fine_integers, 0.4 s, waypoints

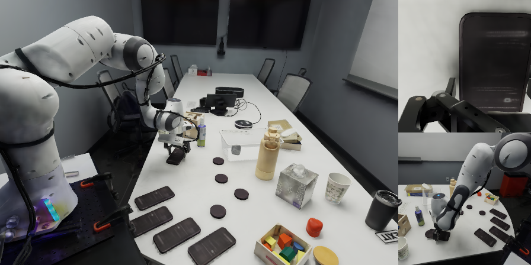R 581 312 9, 8 7 -99, -63 78 1, 88. Camera 83 -608 653, 52 74 -43, 83 -56 3
58085,31222,917,-10125,28737,608,8805

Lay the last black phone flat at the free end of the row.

58050,31219,1119,-10151,28801,497,8405
